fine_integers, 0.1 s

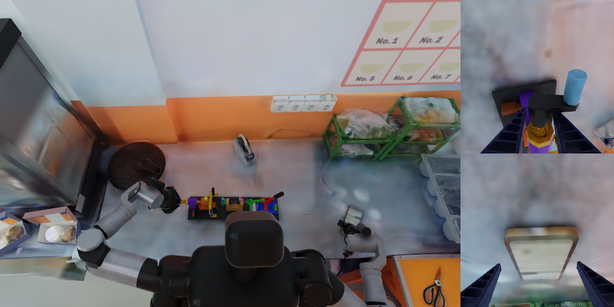R 241 -582 32, 39 -27 -88, 54 84 -2, 90. L 388 274 99, 25 -24 -94, 96 -6 27, 33. Camera -100 49 1320, 53 -3 -85, -5 -100 1
24079,-58155,3161,7413,25563,-2174,9048,38758,27389,9879,20588,18804,399,3287

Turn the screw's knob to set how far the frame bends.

24364,-58274,2543,7422,25553,-2147,9103,38759,27375,9882,20585,18824,405,3236
